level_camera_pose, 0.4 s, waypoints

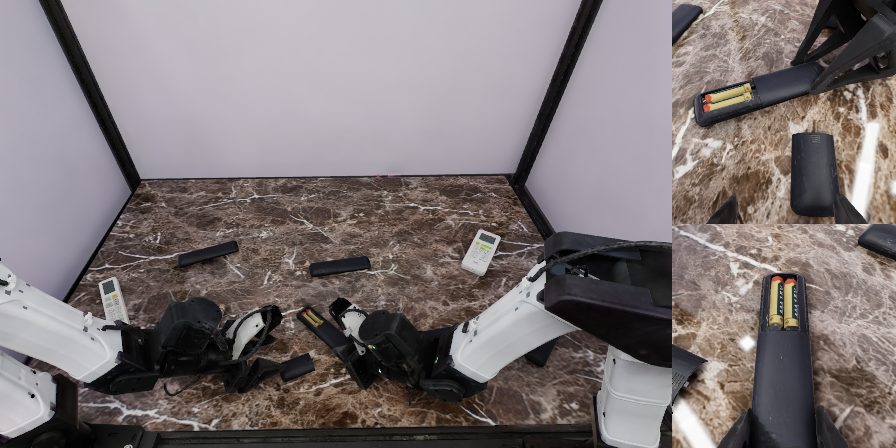R 14 649 363, -57 61 55, 69 0 72, 37. L -117 625 334, 74 58 34, 43 -1 -90, 57. Camera 663, 0 68 74, 100 1 0
R503662341443561555569500572037 L471656334574558534543499410057

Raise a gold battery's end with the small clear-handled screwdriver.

R503662341443561555569500572000 L454653338539589522570487430058
